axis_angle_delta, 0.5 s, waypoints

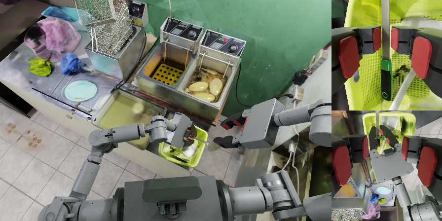R 289 -260 399, 22 36 -91, -85 53 1, 75. L 395 -173 70, 9 -47 -88, -81 49 -34, 28. Camera -14 12 1239, 47 -2 -88, -7 -100 -2

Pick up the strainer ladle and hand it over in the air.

right position: 0.0 0.0 0.0; rotation: -0.73 -0.51 0.46 0.5; gripper: 7.0
left position: 0.0 0.0 0.0; rotation: 0.79 -0.15 -0.59 0.8; gripper: 4.1
